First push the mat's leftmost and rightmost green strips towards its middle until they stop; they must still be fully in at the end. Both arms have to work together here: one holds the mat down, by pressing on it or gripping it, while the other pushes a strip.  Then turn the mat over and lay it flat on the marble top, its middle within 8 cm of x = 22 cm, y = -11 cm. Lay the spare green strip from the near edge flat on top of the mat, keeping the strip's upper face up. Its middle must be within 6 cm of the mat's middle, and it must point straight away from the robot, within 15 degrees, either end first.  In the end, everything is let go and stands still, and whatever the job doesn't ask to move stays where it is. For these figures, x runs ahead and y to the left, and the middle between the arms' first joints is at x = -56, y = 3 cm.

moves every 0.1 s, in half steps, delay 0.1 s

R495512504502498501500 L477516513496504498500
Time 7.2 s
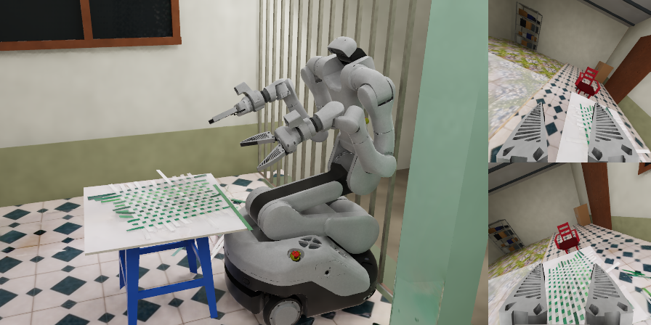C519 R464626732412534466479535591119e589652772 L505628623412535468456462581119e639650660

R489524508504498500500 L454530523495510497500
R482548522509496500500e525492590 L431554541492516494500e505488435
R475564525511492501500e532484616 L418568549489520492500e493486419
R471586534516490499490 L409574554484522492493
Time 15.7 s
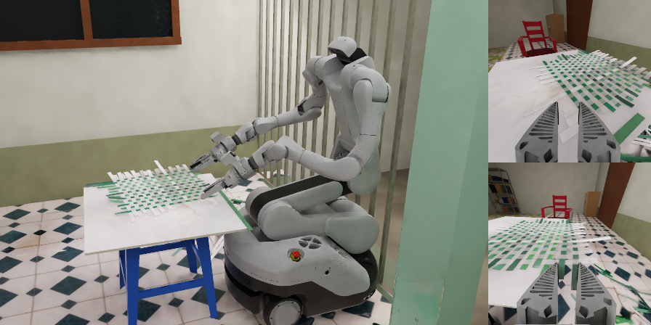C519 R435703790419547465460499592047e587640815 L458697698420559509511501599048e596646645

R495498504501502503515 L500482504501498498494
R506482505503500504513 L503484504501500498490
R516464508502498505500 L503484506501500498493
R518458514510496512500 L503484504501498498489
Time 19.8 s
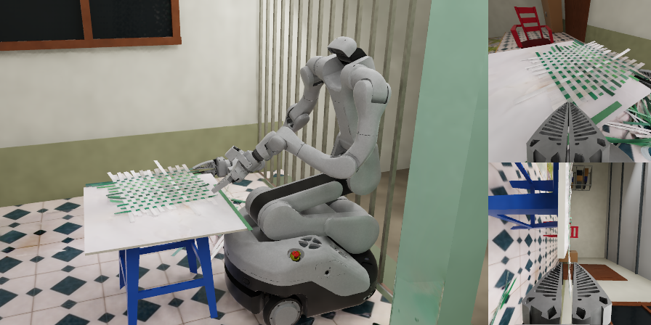C519 R437705786408500461500400499025e572645804 L467697707426567509512500599000e594647650

R490500488498498499478
R501506494
R504504493
R504502493
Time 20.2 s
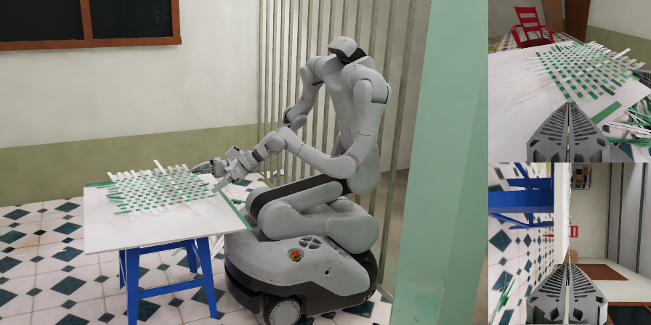C519 R432705785408500461500400500004e569646802 L467697707426567509512500599000e594647650

R504502493
R503502495
hold
hold
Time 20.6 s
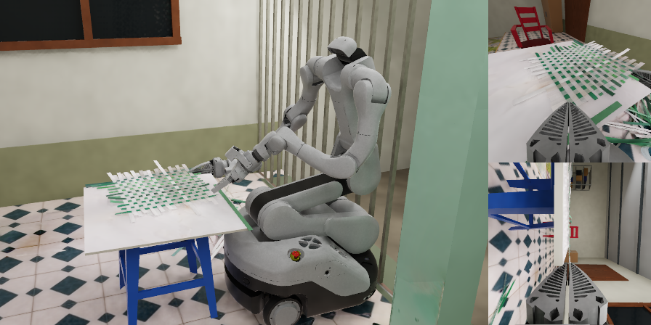C519 R433705784408500461500400500004e569646802 L467697707426567509512500599000e594647650

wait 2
L509512500
L517522502
L520526506
L514522507
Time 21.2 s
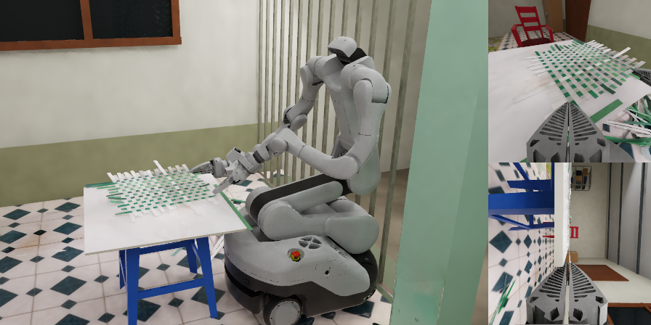C519 R433705784408500461500400500003e569646802 L468699707426567508511500599000e595647649

L507518508
L503518508
L500512513
L495506518
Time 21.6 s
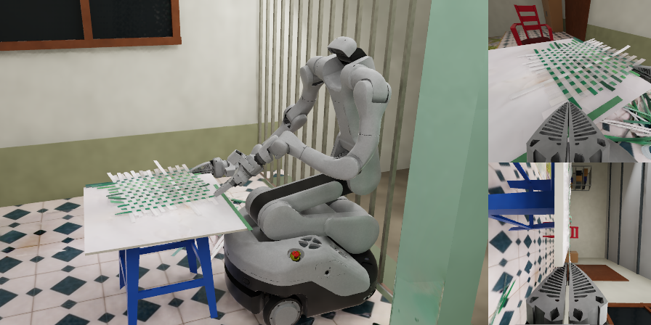C519 R433705784408500461500400500003e569646802 L469701708426567508511500599000e596647649

L492502520
L491500518
L491500518
L491502518
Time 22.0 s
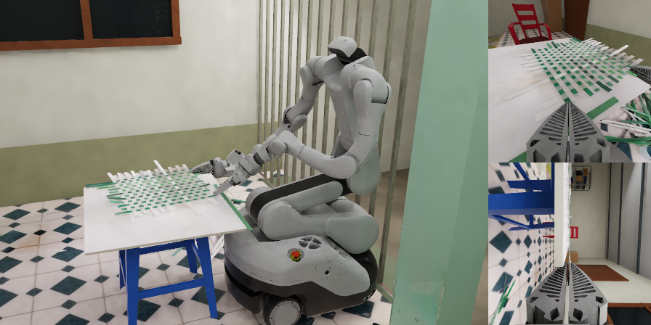C519 R433705784408500461500400500003e569646802 L468702712426567509512500599000e595647652

L494502511
L496502503
hold
hold
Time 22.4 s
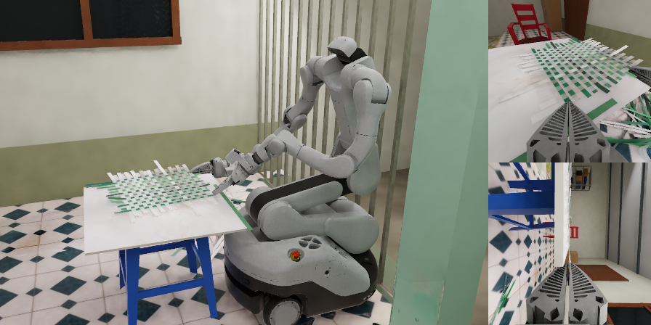C519 R433705784408500461500400500003e569646802 L467702713426567509512500599000e593647653

hold
hold
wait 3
L518482491500508500500
L534464482500516500500
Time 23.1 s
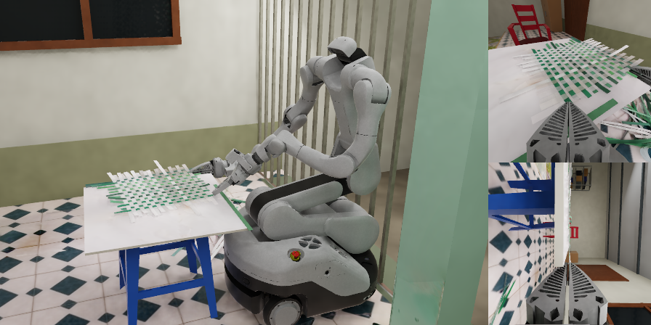C519 R433705784408500461500400500003e569646802 L467702713426567509513500599000e594647652

L538460466500520500500
L538466461500524500500
R500488500 L528472447498528499514
R500478500 L518476435496530498507
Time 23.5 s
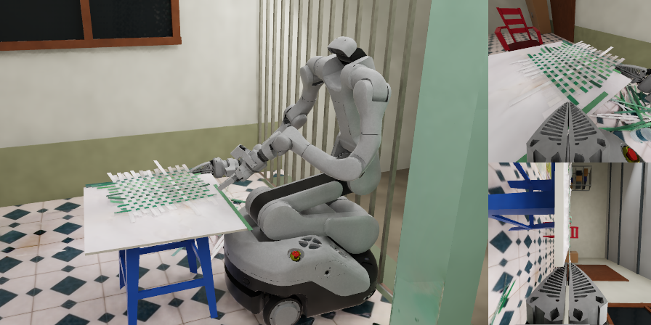C519 R433705783408500460499400501003e569646803 L474694708428567521528499596001e597643639

R497454510493502505497 L510480421495530497508e490416373
R498436512486502509497 L508482416495532497500e490396373
R498422499473498508497 L501480408496532500507
R501416489465494506497 L504482410496532500506
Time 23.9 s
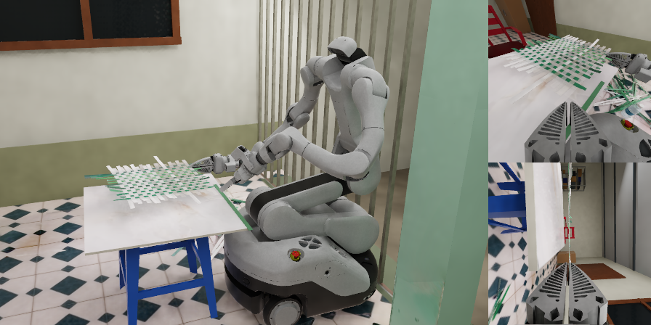C519 R433696783408495460502400509003e572645806 L478691696437568537550499587009e596628616

R501408473451490504497 L504486410494528499509
R502404462440486502497e475508475 L507486413494528499506
R503408452435482500497e465512464 L511488418496526500509
R503410447432480496497 L515488420497524501507
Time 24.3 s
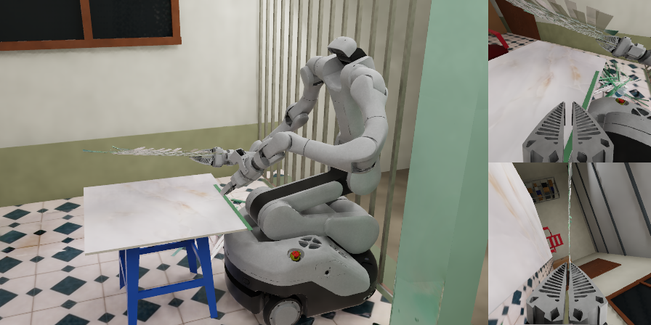C519 R435679776412479457500410543003e570645804 L481689682448570549568499573018e597611603

R507422436435476491497 L521494425497524501511
R511434427438472488497 L524498429496522500508
R516446422439470486497 L526500433498520499510
R516450418441468483497 L529500436498520499507
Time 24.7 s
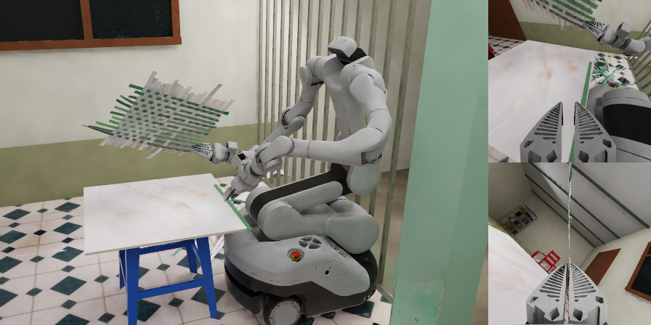C519 R436666765417467456486435575003e565647798 L485688670456571556579500562029e599602598

R517454416444466482497 L532504440497520501511
R520458414443464479497 L531504442497518501508
R521462412442464477497 L532508442498516499509
R521466407439460470497 L531508446498516499506
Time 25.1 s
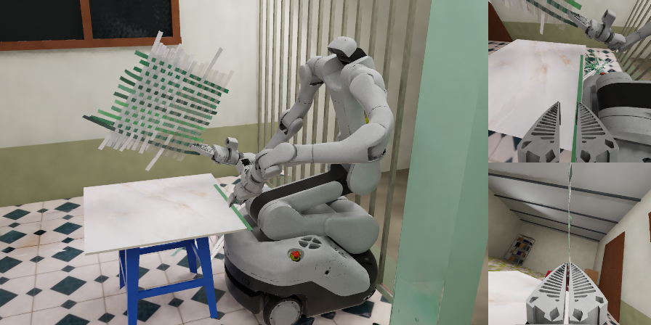C519 R440659748422460452460474588003e565649793 L493689657466572561588500548041e601597596

R526476399435458464497 L529510450497514501500
R529488393435456457497e536498521 L527510453497510501500
R533502389438454450497e543498522 L528514456498508499500
R541516391447456450497 L529516457496508498500
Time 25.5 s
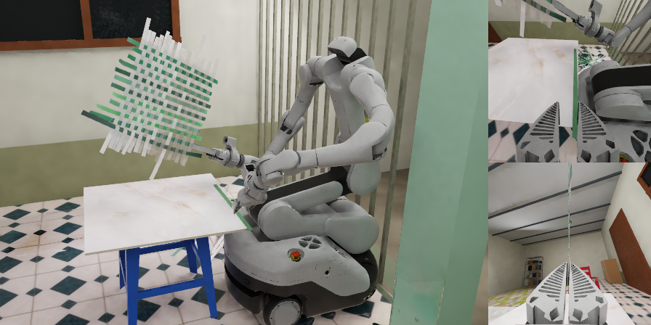C519 R443655733424458450439518577003e569648796 L499691648472572563592500540045e601596596

R538522407456462454497 L526516459496508498500
R530526416461464455497 L524514463498506499500
R532532417462466451497 L517514473
R534538423463468449497 L516514479498502499500
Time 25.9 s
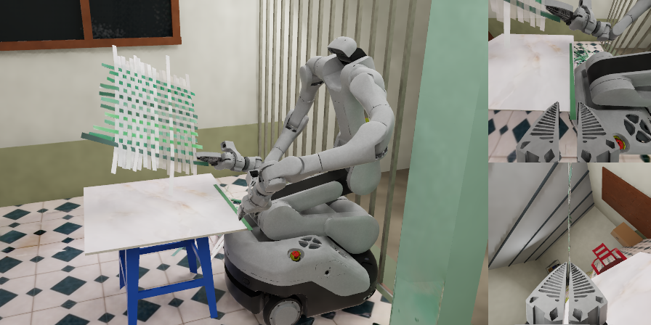C519 R449660715425466443437561547003e574647801 L504694640476574563593500536045e601595595

R534550430467472447497 L514514487e495490497
R533556436470476446497 L509512491e495488497
R531566444472478440497 L491494491
R530570450475480440497 L491494495
